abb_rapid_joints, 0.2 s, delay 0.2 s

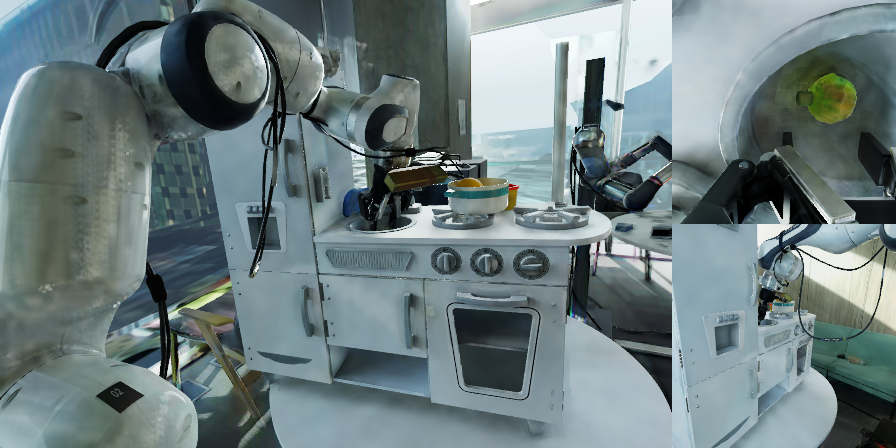R joints 10 18 -11 -91 23 118 -71, 697 76 -11, 16 29 -94, -87 49 0, 52. Camera -65 -359 220, 77 59 -24, 58 -81 -10
MoveAbsJ [10.4,17.7,-10.5,-91.5,22.9,117.9,-70.7], vmax, fine, tool0;
g_MoveTo 51.8;

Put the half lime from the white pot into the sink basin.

MoveAbsJ [9.9,15.0,-13.3,-83.3,19.6,108.3,-59.8], vmax, fine, tool0;
g_MoveTo 45.3;
